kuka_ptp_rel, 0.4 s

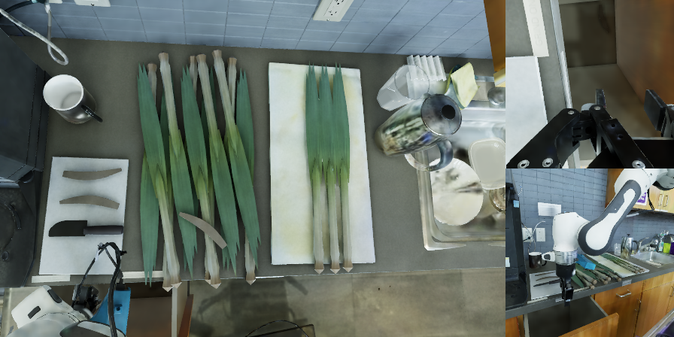R joints 4 20 43 -130 -21 142 -14, 355 397 147, -1 0 -100, -97 24 1, 44. Camera 489 141 998, 15 -16 -97, -16 -98 14

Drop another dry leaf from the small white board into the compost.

PTP_REL {A1 -1.37, A2 2.76, A3 -1.32, A4 8.52, A5 -0.29, A6 -6.15, A7 -4.33}
GRIP(43.7)
